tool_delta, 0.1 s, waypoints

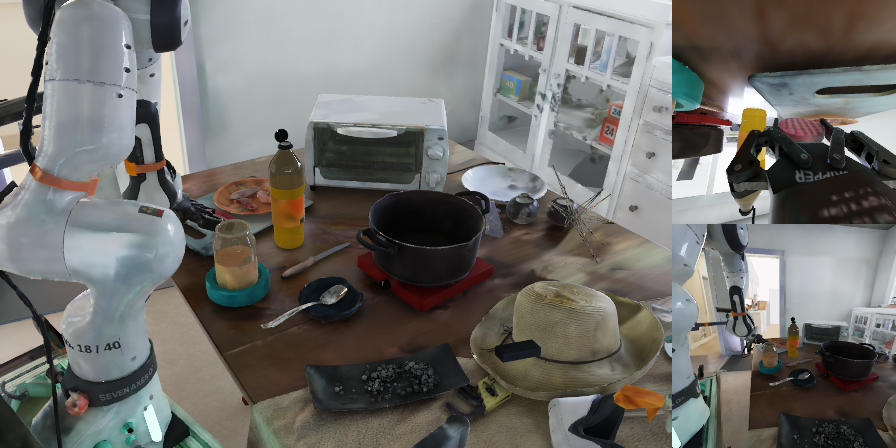R -262 713 1243, 66 55 51, -62 1 78, 76. Camera 763, 0 50 86, 100 0 0

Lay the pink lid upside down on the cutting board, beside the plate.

R511502513500500502460
